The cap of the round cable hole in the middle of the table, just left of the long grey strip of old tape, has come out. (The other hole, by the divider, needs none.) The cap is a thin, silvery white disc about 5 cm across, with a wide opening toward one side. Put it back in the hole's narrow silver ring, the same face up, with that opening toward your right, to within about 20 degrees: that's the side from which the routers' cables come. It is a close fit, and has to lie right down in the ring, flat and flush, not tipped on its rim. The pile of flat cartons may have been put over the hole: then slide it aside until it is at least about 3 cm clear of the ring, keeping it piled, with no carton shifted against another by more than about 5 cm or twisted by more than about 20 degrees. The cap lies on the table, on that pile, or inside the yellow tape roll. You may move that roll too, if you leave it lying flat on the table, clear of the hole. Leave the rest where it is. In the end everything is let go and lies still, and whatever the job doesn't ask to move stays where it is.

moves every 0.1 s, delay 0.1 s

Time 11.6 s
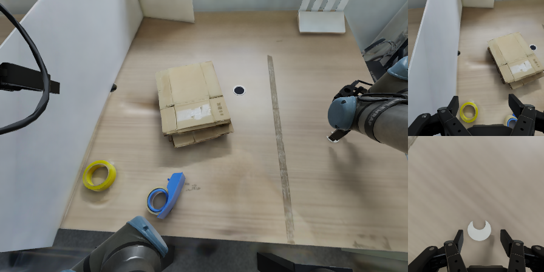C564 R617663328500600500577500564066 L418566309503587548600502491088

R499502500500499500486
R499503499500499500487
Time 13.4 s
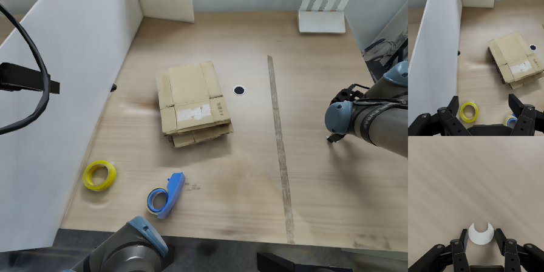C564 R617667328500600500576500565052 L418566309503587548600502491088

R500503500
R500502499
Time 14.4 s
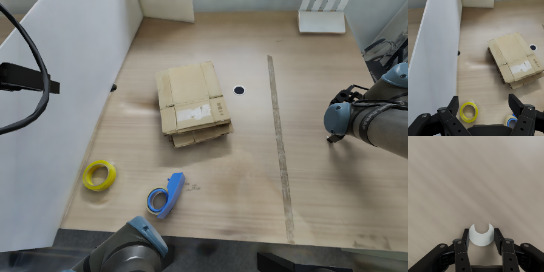C564 R617668328500600500576500566046 L418566309503587548600502491088

hold
hold
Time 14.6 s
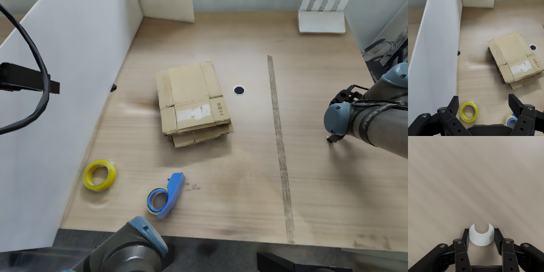C564 R617668328500600500576500565046 L418566309503587548600502491088

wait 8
R500498500
R500496500
R500489500
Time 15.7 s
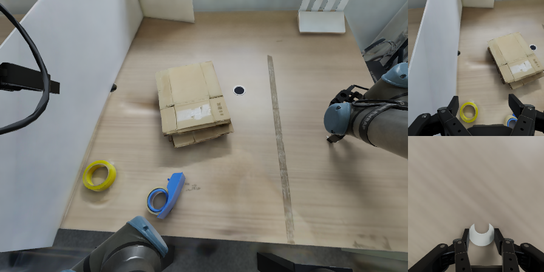C564 R617668327500600499576501565046 L418566309503587548600502491088

R500484501
R500479501
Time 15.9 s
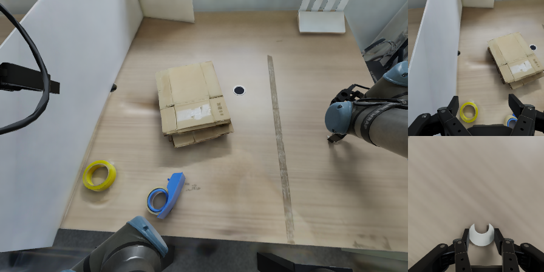C564 R617666327500600499576501565046 L418566309503587548600502491088

R500477501
R500484501
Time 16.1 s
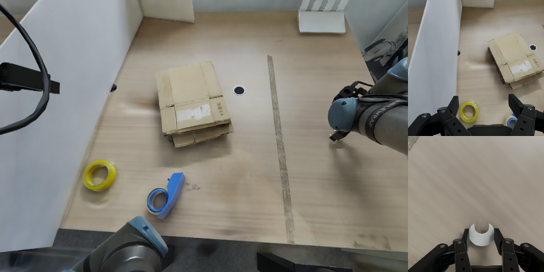C564 R617663327500600499576501565046 L418566309503587548600502491088

R500492501
hold
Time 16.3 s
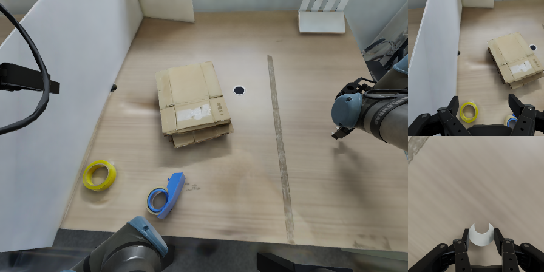C564 R617659327500600499576501565046 L418566309503587548600502491088

hold
R500499502
R498499503500501500500
R497499506500503500500
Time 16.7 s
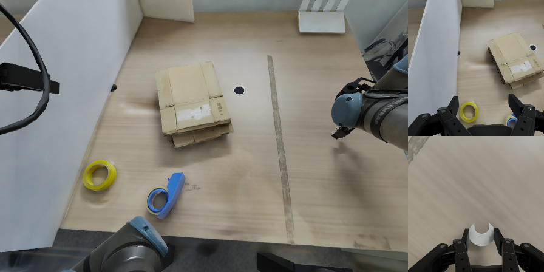C564 R617659328500600500576500565046 L418566309503587548600502491088

R495500508500506500500
R493500511500508500500
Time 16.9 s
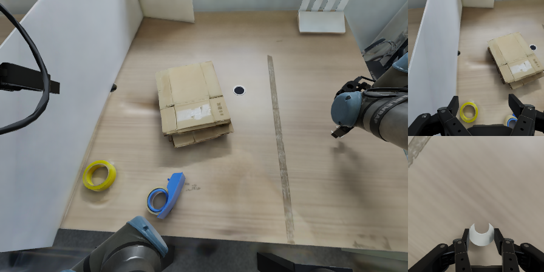C564 R616659329500600500578500563046 L418566309503587548600502491088

R491500513500510499500
R489500516500512499500
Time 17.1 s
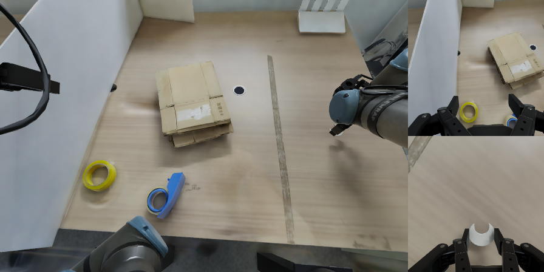C564 R615659331500600500581500559046 L418566309503587548600502491088

R488500518501514499500
R486500520501515500500
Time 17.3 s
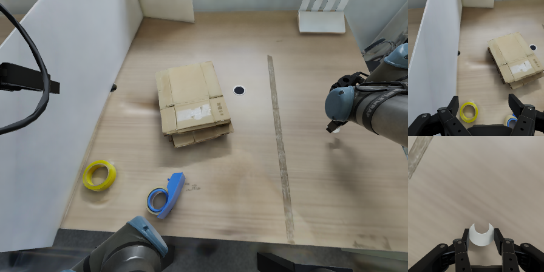C564 R613658334501600500585499552046 L418566309503587548600502491088

R484500521500516500500
R482500523500518500500
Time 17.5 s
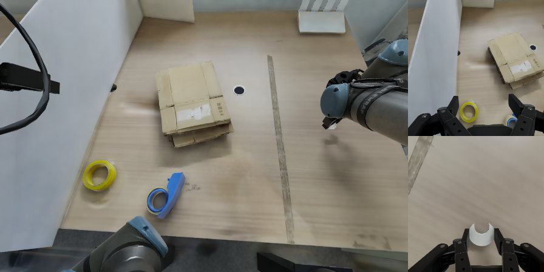C564 R611658338501600501590499543046 L418566309503587548600502491088

R480501524500520500500
R479501525501521500500
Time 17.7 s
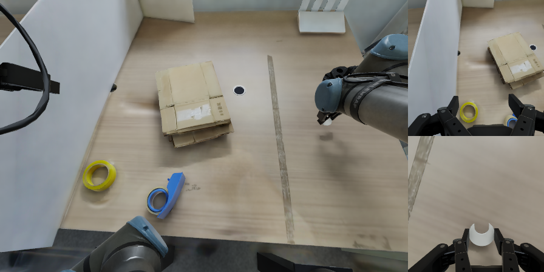C564 R607658342501600501595499532046 L418566309503587548600502491088

R477501525500521500500
R476501525500522500500
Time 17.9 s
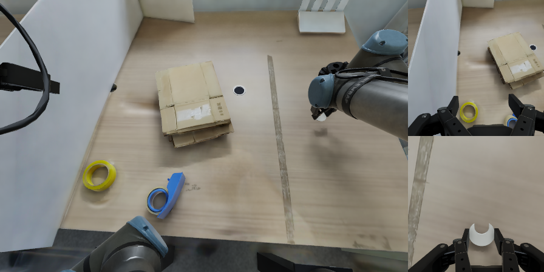C564 R603658347501600501598499519046 L418566309503587548600502491088

R474501526500523500500
R472501527500524500500
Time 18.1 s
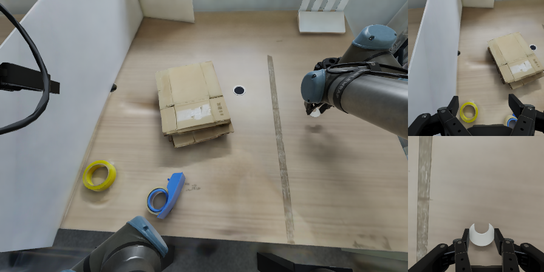C564 R599658351501600501600499505046 L418566309503587548600502491088

R470501527500524500500
R469502526500525500500
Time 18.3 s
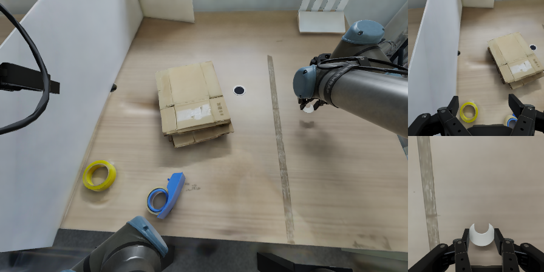C564 R594658356502600501599498489046 L418566309503587548600502491088

R468502525501525500500
R467503525500525500500
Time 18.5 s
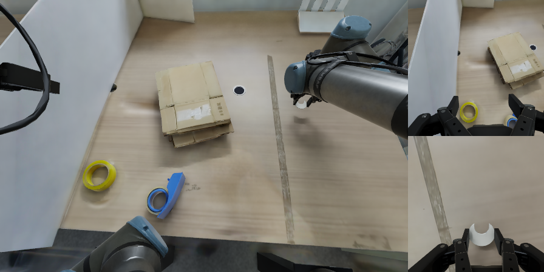C564 R588658361502600501596498473046 L418566309503587548600502491088

R466503524500525500500
R466503523500526500500
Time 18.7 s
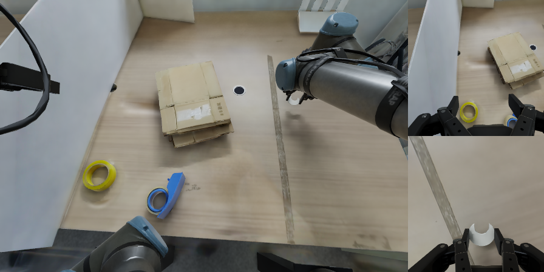C564 R583658365502600501592499462046 L418566309503587548600502491088

R465503521500526501500
R465503521500525501500
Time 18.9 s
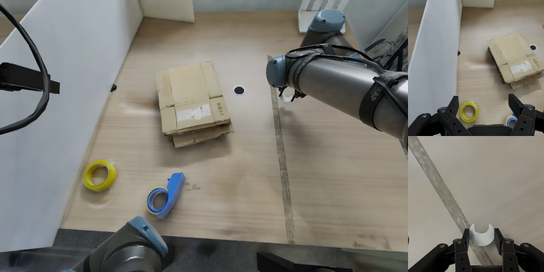C564 R577658369502600501585499447046 L418566309503587548600502491088

R464504520500524501500
R464504519500524500500
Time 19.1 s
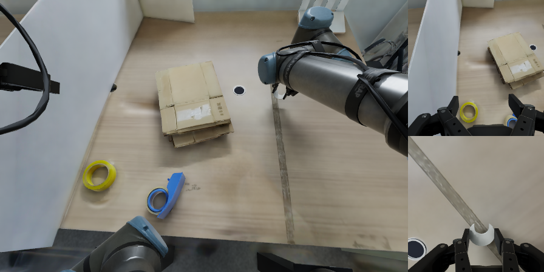C564 R569659374501600501572500431046 L418566309503587548600502491088

R465505517500524500500
R466504515500523500500
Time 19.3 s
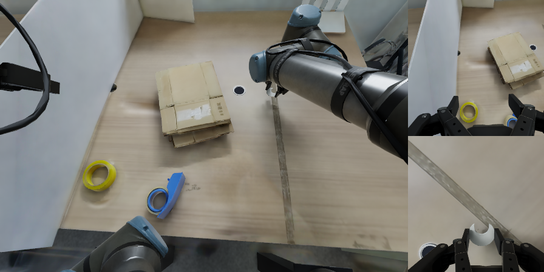C564 R562659378502600501560500420046 L418566309503587548600502491088

R467505514500522500500
R467504513500521501500
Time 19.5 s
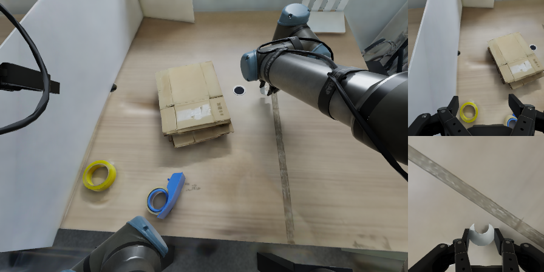C564 R556660380502600501548500412046 L418566309503587548600502491088

R468505512500520501500
R470504510499519501500
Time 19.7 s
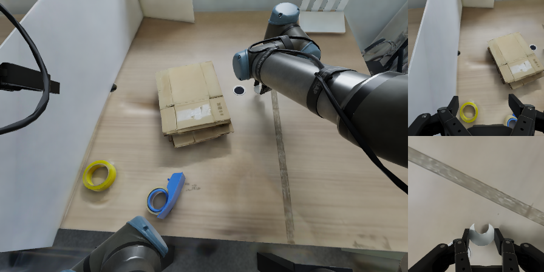C564 R552660382501600501539500408046 L418566309503587548600502491088

R471505509499518500500
R473504508499516500500
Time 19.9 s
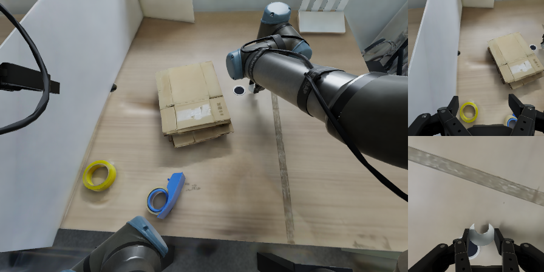C564 R546661384501600501527500404046 L418566309503587548600502491088

R475505506500515500500
R479504506500513500500
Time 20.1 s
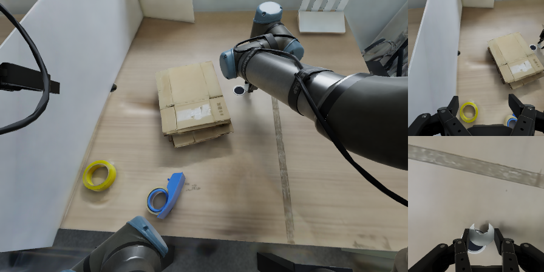C564 R541661386501600500516500401046 L418566309503587548600502491088

R482504504500512500500
R485503504500509501500
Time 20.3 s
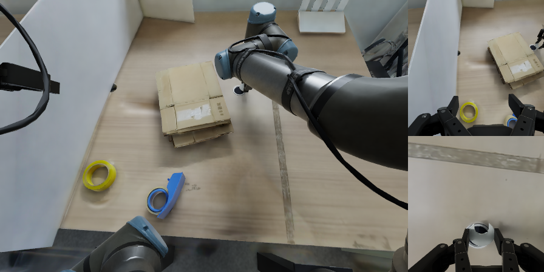C564 R536662387501600500505500400046 L418566309503587548600502491088

R487503502500507501500
R490503502500505500500
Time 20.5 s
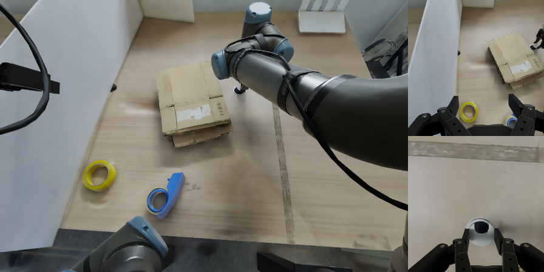C564 R534662388500600500500500400046 L418566309503587548600502491088

R494502502500503500500
R498502501
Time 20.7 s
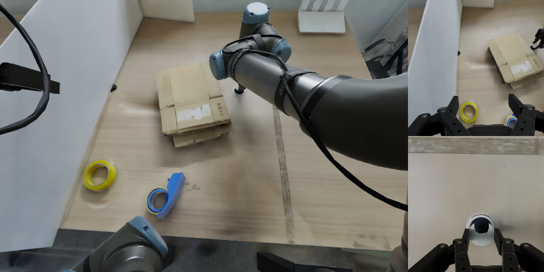C564 R532662388500600500496500400046 L418566309503587548600502491088

hold
hold
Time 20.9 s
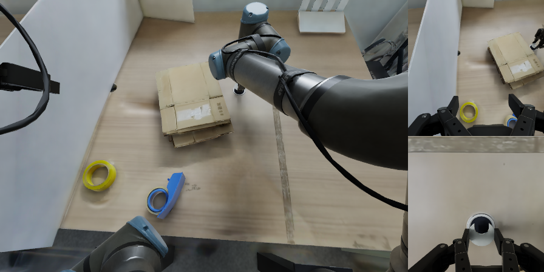C564 R531662388500600500496500400046 L418566309503587548600502491088

hold
hold
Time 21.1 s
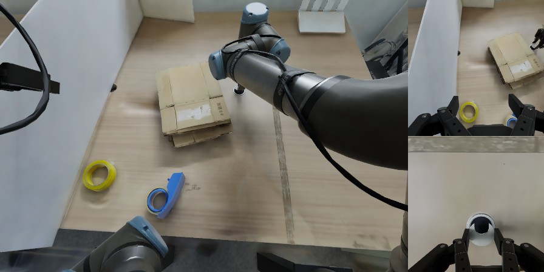C564 R531662388500600500496500400046 L418566309503587548600502491088

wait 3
R500502500
R501503500
R501504499
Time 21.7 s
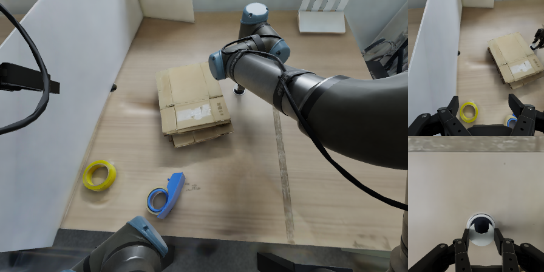C564 R531663388500600500496500400046 L418566309503587548600502491088

R501505499
R501505499
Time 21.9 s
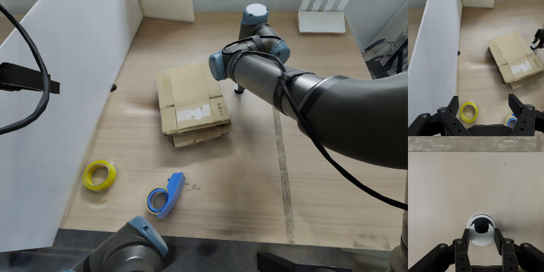C564 R532663388500600500496500400046 L418566309503587548600502491088

R500504499
R501503499
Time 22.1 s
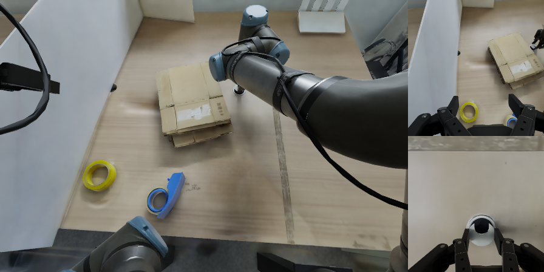C564 R532664388500600500496500400046 L418566309503587548600502491088

R500504499
R500504499
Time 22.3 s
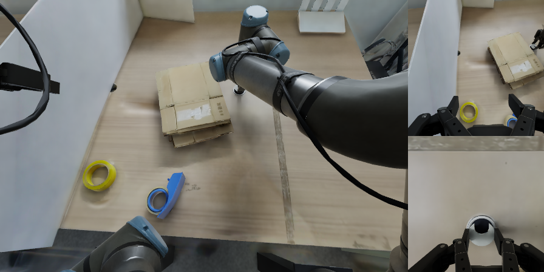C564 R532664388500600500496500400046 L418566309503587548600502491088

R501504499
R501503499
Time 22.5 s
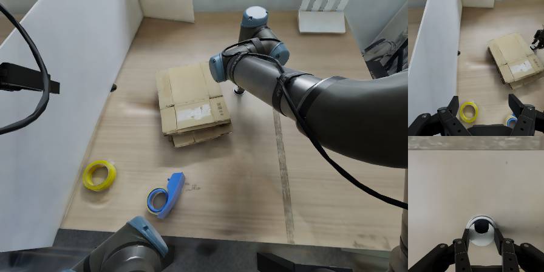C564 R532665388500600500496500400046 L418566309503587548600502491088

R501503499
R500504499
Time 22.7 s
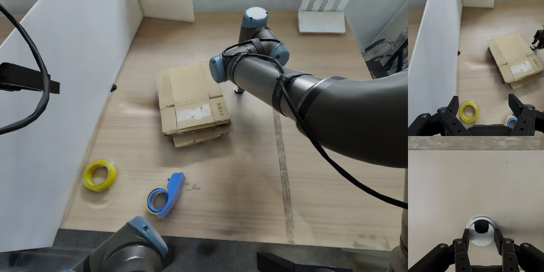C564 R532665388500600500496500400046 L418566309503587548600502491088

R500504499
R500504499
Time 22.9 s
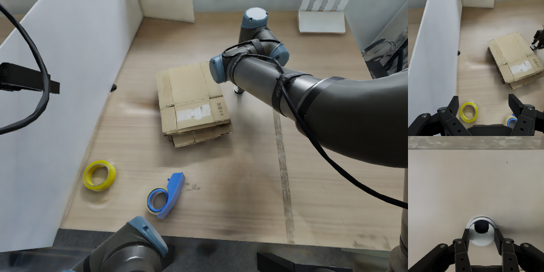C564 R532666388500600500496500400046 L418566309503587548600502491088

R500503499
R500502499
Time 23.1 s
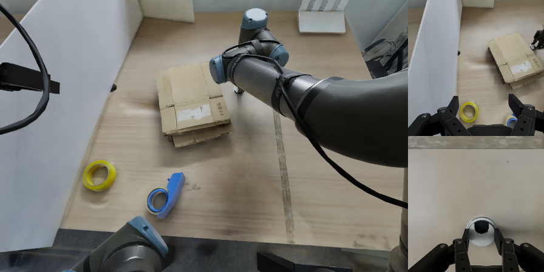C564 R532666388500600500496500400046 L418566309503587548600502491088

hold
hold
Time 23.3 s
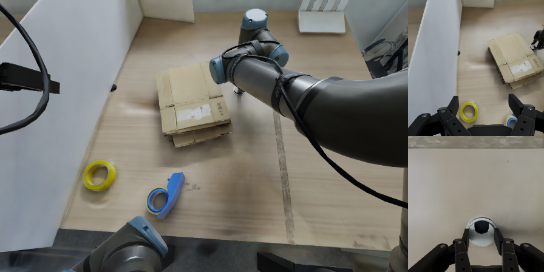C564 R532667388500600500496500400046 L418566309503587548600502491088

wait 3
R500500499499500500508
R500500499499500500508
R500500500500500500508
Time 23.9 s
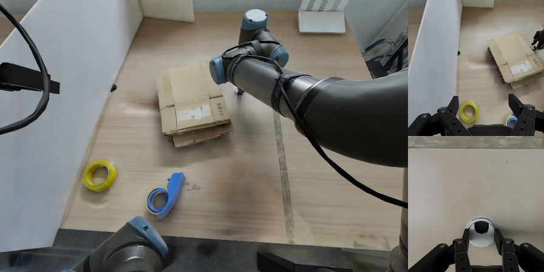C564 R532667388500600500496500400050 L418566309503587548600502491088

hold
hold
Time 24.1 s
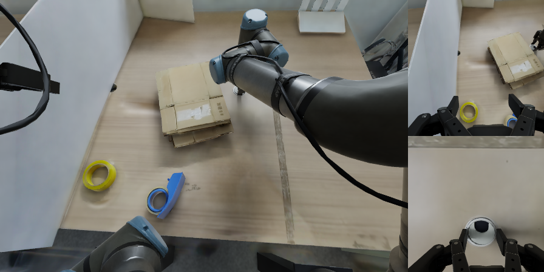C564 R532667388500600500496500400054 L418566309503587548600502491088

hold
hold
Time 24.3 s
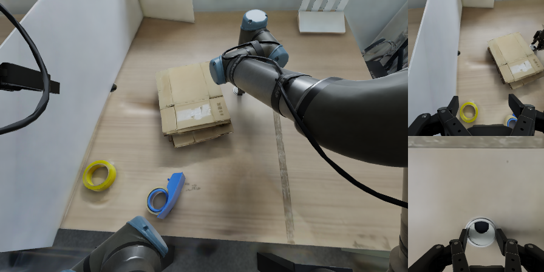C564 R532667388500600500496500400054 L418566309503587548600502491088

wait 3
R500495501
R500491501
R500472500500500500534
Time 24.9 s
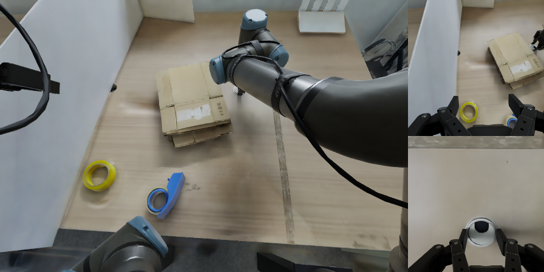C564 R532667388500600500496500400054 L418566309503587548600502491088

R500456500500500500534
R500443500500500500532
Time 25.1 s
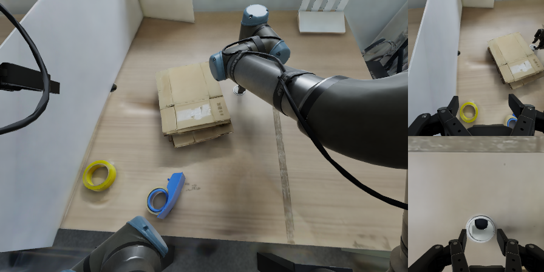C564 R532664388500600500496500400055 L418566309503587548600502491088

R500444500500500500519
R500465500500500500507
